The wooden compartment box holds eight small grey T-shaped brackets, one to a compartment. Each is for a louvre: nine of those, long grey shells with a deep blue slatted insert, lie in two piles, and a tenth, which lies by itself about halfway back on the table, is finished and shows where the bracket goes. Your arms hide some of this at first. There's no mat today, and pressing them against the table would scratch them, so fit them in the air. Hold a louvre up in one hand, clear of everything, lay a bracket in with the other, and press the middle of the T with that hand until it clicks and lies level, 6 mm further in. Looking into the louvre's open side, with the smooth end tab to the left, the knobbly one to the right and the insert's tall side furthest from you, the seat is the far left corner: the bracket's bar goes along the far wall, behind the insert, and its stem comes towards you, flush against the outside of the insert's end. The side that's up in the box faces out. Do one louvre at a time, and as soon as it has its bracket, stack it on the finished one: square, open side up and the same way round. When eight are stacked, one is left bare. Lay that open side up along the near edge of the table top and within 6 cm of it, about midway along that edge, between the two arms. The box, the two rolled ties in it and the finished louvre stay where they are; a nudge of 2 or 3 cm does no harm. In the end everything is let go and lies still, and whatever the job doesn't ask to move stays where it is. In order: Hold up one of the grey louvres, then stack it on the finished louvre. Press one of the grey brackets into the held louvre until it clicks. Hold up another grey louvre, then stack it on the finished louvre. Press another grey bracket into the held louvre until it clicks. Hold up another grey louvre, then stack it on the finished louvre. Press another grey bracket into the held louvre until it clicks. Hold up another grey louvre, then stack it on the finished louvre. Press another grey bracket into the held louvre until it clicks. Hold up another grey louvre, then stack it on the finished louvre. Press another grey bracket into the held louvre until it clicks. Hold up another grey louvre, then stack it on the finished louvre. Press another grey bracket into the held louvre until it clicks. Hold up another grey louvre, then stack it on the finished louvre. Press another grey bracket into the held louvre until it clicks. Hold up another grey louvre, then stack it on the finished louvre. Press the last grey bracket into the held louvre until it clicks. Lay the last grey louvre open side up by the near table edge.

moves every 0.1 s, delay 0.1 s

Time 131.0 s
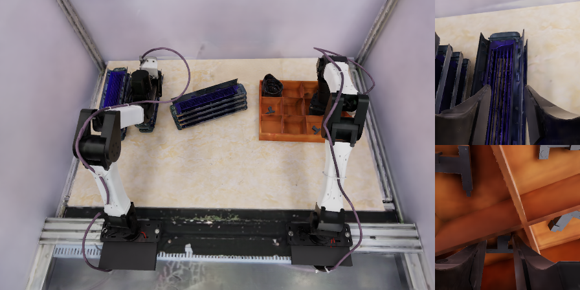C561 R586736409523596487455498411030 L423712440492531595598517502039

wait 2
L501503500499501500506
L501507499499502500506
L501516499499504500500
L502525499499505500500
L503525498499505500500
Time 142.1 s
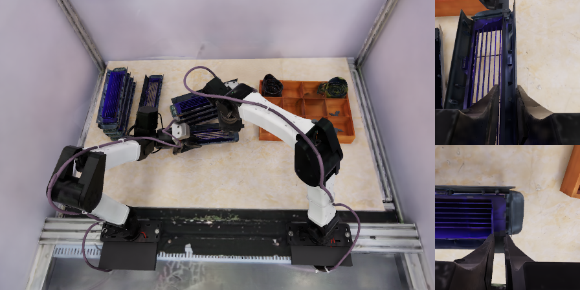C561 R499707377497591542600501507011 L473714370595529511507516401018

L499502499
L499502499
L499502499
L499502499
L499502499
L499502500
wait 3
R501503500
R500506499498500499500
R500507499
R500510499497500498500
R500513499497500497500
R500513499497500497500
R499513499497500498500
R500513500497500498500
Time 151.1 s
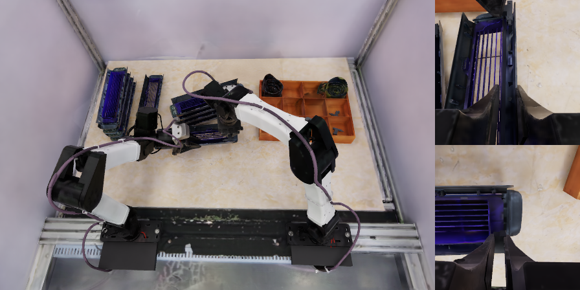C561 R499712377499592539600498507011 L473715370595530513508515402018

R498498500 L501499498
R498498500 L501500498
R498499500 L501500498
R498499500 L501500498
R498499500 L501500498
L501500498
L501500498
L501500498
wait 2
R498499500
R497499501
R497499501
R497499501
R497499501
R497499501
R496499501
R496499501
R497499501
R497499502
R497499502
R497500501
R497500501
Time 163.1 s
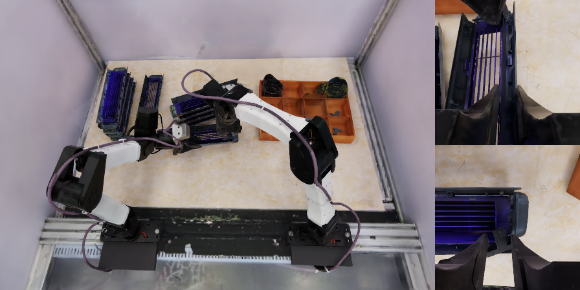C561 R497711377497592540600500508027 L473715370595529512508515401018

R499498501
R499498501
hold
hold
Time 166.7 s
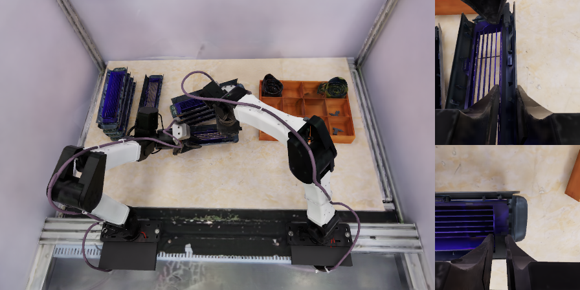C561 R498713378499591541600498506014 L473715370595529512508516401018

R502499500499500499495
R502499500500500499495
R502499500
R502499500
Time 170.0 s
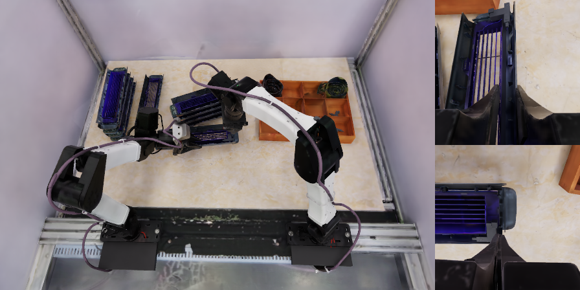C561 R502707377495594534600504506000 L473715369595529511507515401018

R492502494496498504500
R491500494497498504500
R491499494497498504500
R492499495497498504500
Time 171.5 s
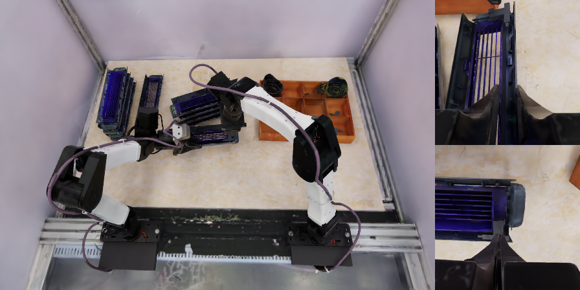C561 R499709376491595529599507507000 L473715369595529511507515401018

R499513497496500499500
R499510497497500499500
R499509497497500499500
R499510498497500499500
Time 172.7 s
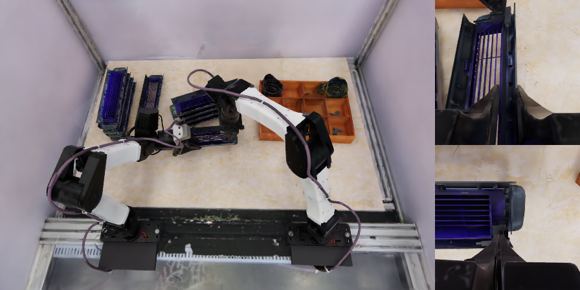C561 R499714376494597525600505507000 L473716369594531512509513401018

R501510496497500499500 L502494501
R501510496497500499500 L502494500
R501509496 L502495500
R501509496 L502495500
R501508496 L502495501
R502506497 L502495501
R502505497 L502494501
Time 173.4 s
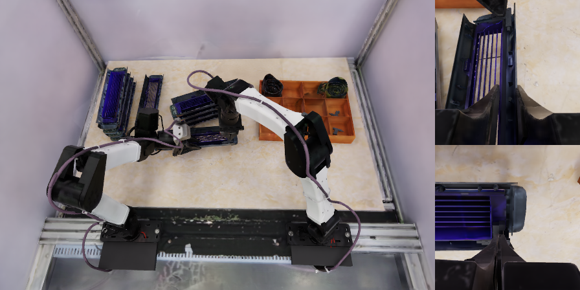C561 R498715375494597524600505508000 L473716369594531512508513401018

R502505498 L502494501
R502504498 L502494501
R502504498 L502494502
R502504498 L502494502
R502503498 L502494502502501499490
R502503498 L502493502502501499490
R502503498 L502493502502501499490
R502503498 L502494502
R502503498 L502494502502501499490
R502503499 L502494502
R502503498 L501494503503501499490
R502503498 L501494502
R502500498 L501494502
R502498499500500500500 L502494502
R502492499501500500500 L502494502
R502486499502500501500 L501494502
R502478499503500502500 L501494503
R503471499504500502500 L501494502
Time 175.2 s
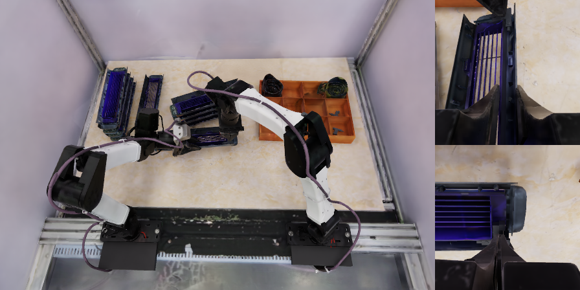C561 R499715375493597523600505508000 L473716369594532512508513401018

R503465499504500502500 L501495501
R503461499503500502500
R505462501503499502500 L499502500
R507463502504498502500 L498506500498498501490
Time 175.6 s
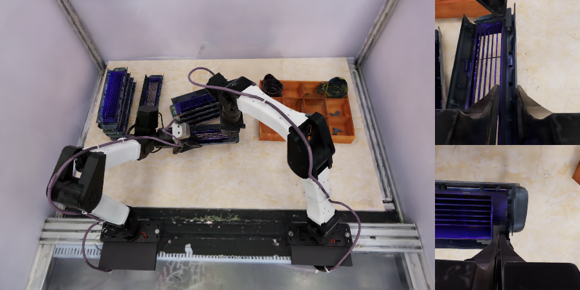C561 R500711375494597524600505507000 L474713370595528510506516402018

R514469504505496502500 L496511499496497503490
R520471505505494502500 L496514498495497503490
R531474507506492502526 L495513497494496504490
R542478510508491501526 L494513496493496504490
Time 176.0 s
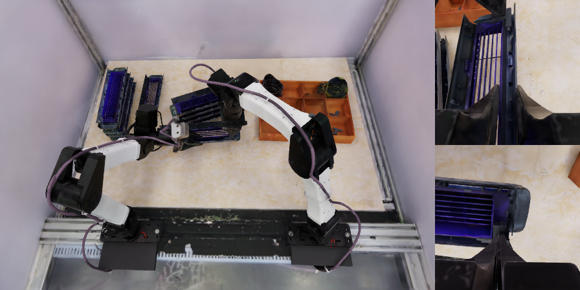C561 R501708375492597523599506510002 L475711370596526510505520402018

R548482513509489501522 L492509495493495504490
R549484515510487501500 L490505494493494504490
R534483515510488501500 L490508494492493505490
R529479518513487504500 L487511493488492506490
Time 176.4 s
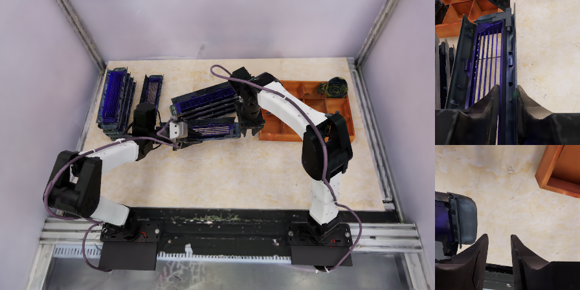C561 R517711376493598520599504516026 L475705370597522510504526404018

R528476521516486505500 L484515492485490507490
R526475519515487506500 L483518492483490508490
R532475523516488505500 L481514492482489508490
R533476525516487505500 L480514493481488508490
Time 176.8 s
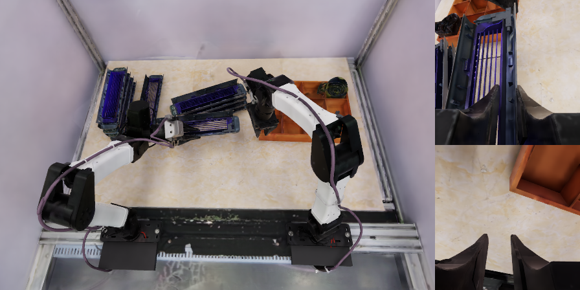C561 R527714378490597521597504526026 L474698370597519513506532406018

R527478521515487505500 L481519493480488509490
R530478522515487505500 L481519495480488509490
R531478523516486505500 L482520498479487509490
R527477522516487504500 L482525500478487509490
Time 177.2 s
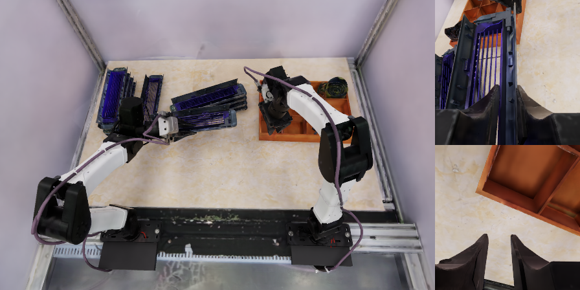C561 R538716381486596523594506534026 L471690369597518516509535407018

R531478522516486504500 L482525503479487508490
R532478523517485504500 L482525507479486508490
R528478522516486504500 L483527507479487508490
R532478523516487503500 L484526512480487508490
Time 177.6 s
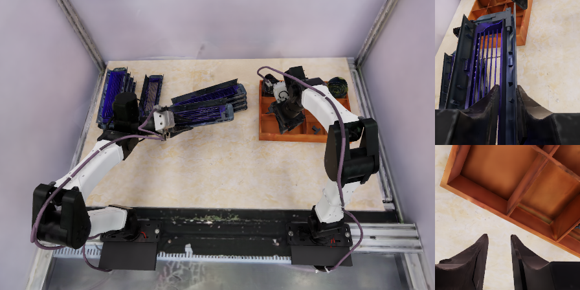C561 R549718383481595524590507543026 L469685371596518519512534407018

R532478524517485503500 L485526516480487508490
R527479522516486503500 L485529516479487508490
R532483522515486502500 L486533525479487508490
R534485522514485502500 L487538531477487508490
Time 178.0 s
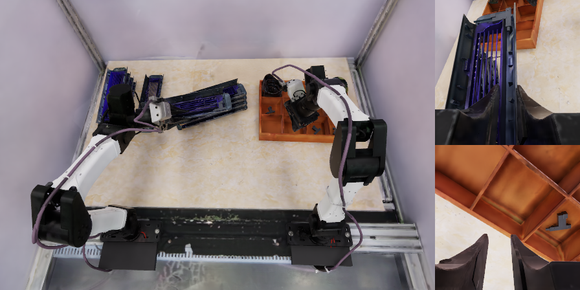C561 R560719386476593527586507550026 L468678375596516522515537408018

R529486521513486502500 L488541531477487508490
R528488521512487502500 L488541536478487508490
R524486522513487501500 L489540539479487508490
R523483524513487501500 L489540544479487508490
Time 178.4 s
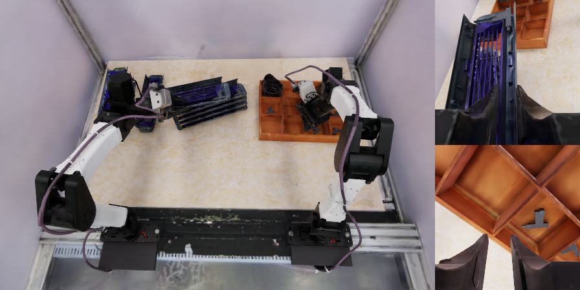C561 R570722387471592527581508558026 L468676384596517524517536408018

R522480525514489501500 L489543547479486508490
R521479525513490501500 L489546548479486507490
R518480522512491501500 L490548550479486507490
R512479520511493501500 L489549538479486507490
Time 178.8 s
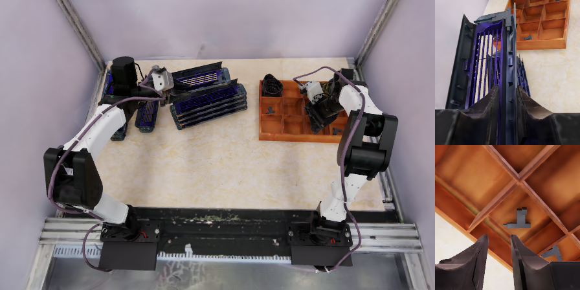C561 R577725390468590528576507564026 L468674398595517526519536409018

R510479517510494500500 L489549539480486507490
R509480516510494500500 L490549541480486507490
R509480517510495500500 L491548548481486507490
R509482517510496500500 L491554552480485507490
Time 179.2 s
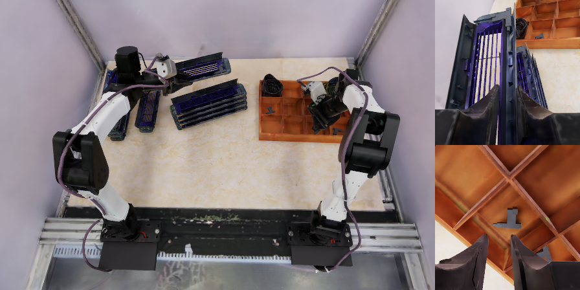C561 R580726390466590528573507568026 L469674409595517528520536409018

R507483517509497500500 L490558547480485507490
R504482517510497500500 L489557539480485507490
R503480517510498500500 L488555534480485506490
R503479517510498500500 L488552530481486506490
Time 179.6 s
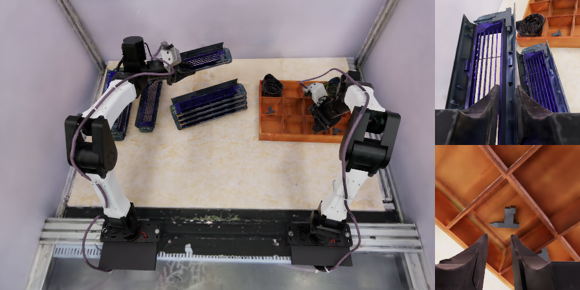C561 R581728390465589528572507569026 L471677421594517530523535409018

R503479516509499500500 L488551529481486506490
R504479516509499500500 L488551524482487506490
R504479515509499500500 L487553521481487506490
R504479516509499499500 L487554518481487506490
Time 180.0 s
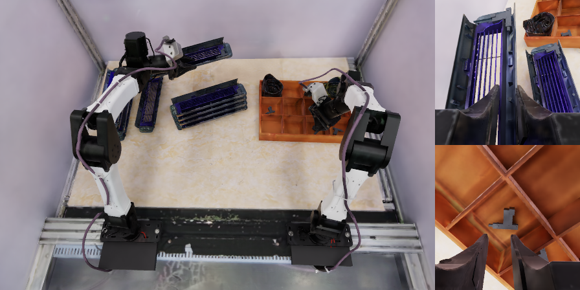C561 R581728391464589528572507569026 L471677427593517531524535410018

R503479515508499499500 L487553519481487506490
R502481513508499499500 L487553518481487507490
R501485509506499499500 L487555516482487507490
R500490503503499499500 L486558514481487507490
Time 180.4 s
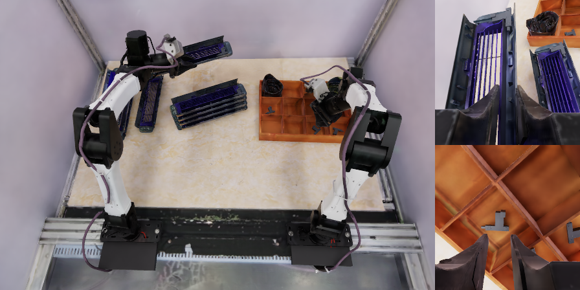C561 R582725394464588532571504570026 L471678430593517532525535410018

R501492501 L486559511481487506490
R501493501 L486558510481488506490
R500497499 L486556510481488506490
R500500498 L487556509481488506490
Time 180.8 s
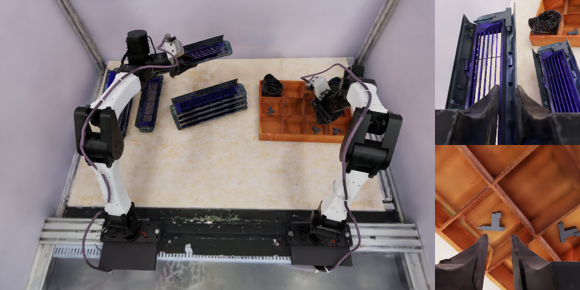C561 R582722395465587535571500571026 L471678430593517533525536410018

R499502497 L487557508481488506490
R499502497 L487556508481488506490
R499502497 L487553507482489506490
R500502497 L488544504484490506490
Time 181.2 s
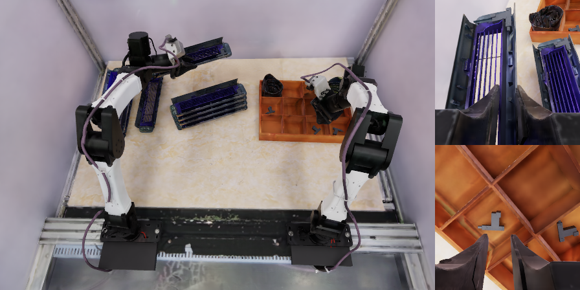C561 R582722395464587535571501571026 L470685432592520535528530409018

R500501498 L491530501488492505490
L494514499493495504490
L498504499497497502490
hold
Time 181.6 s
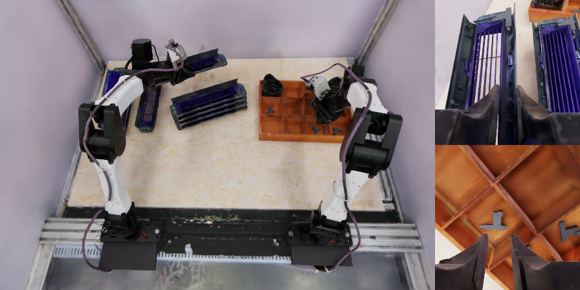C561 R582722395464587534571502571026 L468693433588528538533522408018

L501496499
L502495498
L502495498
L502494498
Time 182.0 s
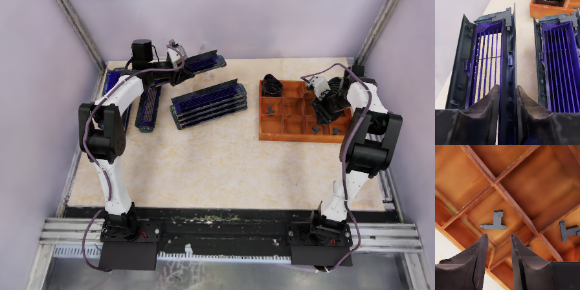C561 R582722395464587534571502571026 L467694433587530539534521408018

L501494499
L501493499
L501494499
L501494499
R499504500499501499500 L503494497
R498506501498502497500 L505494494
R496512501496503495500 L512495487
R495517502495504493500 L518492482503502499490
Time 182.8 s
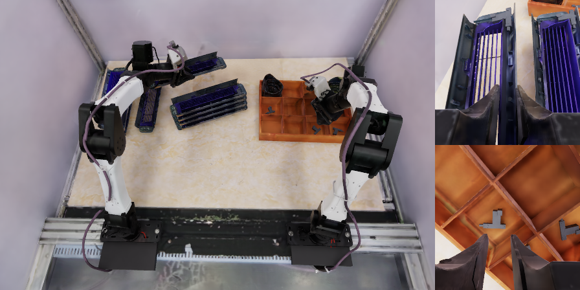C561 R582723394466588533571501570026 L467696431587531538534518408018

R493521502494504492500 L527489475504502499490
R493525503493504493500 L533488472506502499490
R496526501493504494500 L528488478506500499490
R498529501493504496500 L527490479506499499490
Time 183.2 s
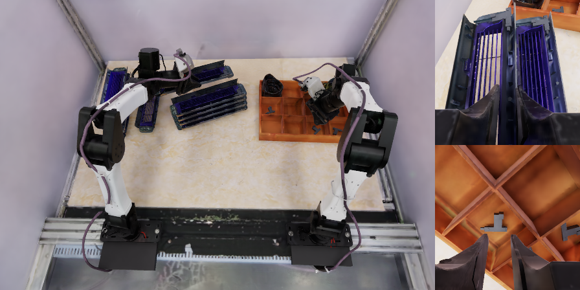C561 R580724395472591531572498569026 L475697422589531535530517406018

R499526502494503496500 L525493482505498499490
R499523502496503497500 L521495485505498499490
R498523503496502498500 L519499489505498499490
R498523503497502499500 L515501494505498499490
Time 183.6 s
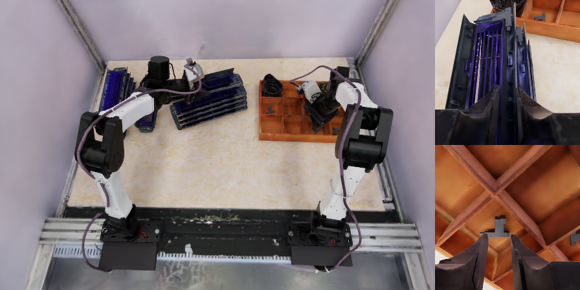C561 R580729395476593527573499568026 L482698413589531533529518406018

R498521502497502499500 L509500499505497499490
R498519502497501500500 L506502503505497499490
R497517501 L504502505506498499490
R497516501 L503503506506498499490
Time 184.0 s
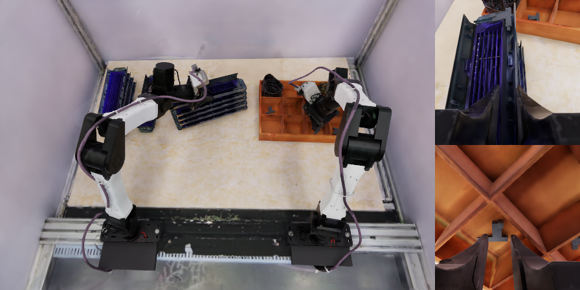C561 R580731395477594526574500567026 L485701411589531534529518406018

R497516501 L503504505505498499490
R497515501 L503505505504499500490
R497515501 L504504506503499500490
R497515500 L504506506503499500490
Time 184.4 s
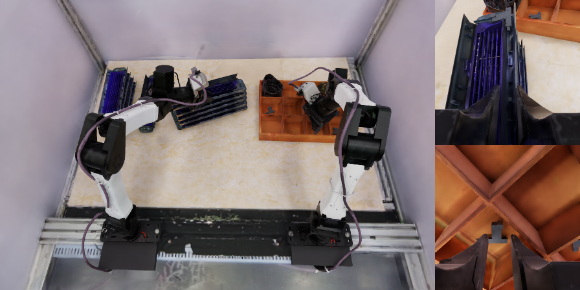C561 R580732396477594526574499567026 L485702411589530535530520407018

R496514500 L504509506503499500490
R497514500 L504513505
R496514499497501500500 L504513505
R497513499 L504512505
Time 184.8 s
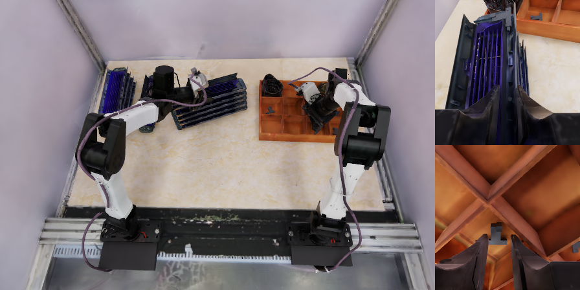C561 R580733396477594526574500567026 L485702411589528535530521407018

R497508499 L504511506
R499504500 L504511505
R500502501 L504512505
R500502501 L503512505
